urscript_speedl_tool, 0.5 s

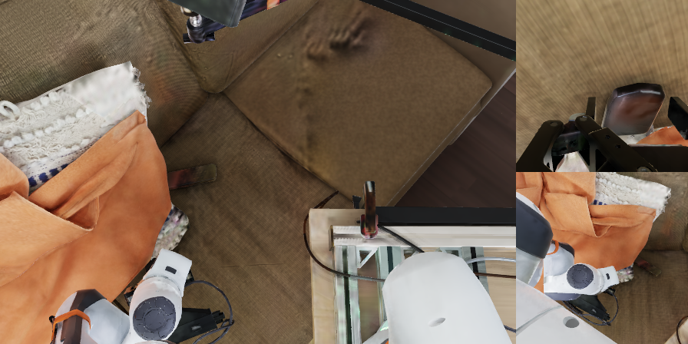R -212 1259 236, -14 92 37, -93 0 -37, 71. Camera 1424, 0 93 36, 100 0 0

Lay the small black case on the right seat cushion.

speedl(in_tool([-0.002, -0.001, 0.022, 0.00, 0.00, 0.00]), a=5)
rq_move(49)
